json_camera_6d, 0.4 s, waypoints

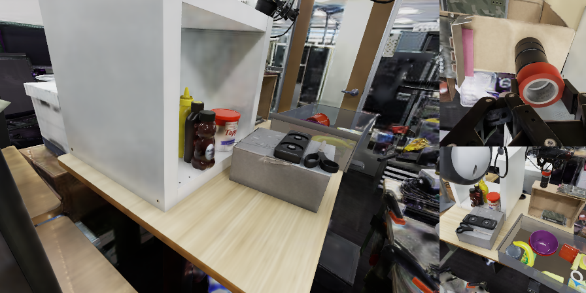R 116 -387 844, -35 79 50, -47 31 -83, 49. Camera 313, 10 -91 -40
{"arm": {"position": [0.116, -0.387, 0.844], "rotation": [0.807, 0.525, -0.269, -0.474, 0.305, -0.826], "gripper": 0.049}}

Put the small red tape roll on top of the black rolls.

{"arm": {"position": [0.112, -0.381, 0.851], "rotation": [0.809, 0.522, -0.272, -0.477, 0.311, -0.822], "gripper": 0.010}}
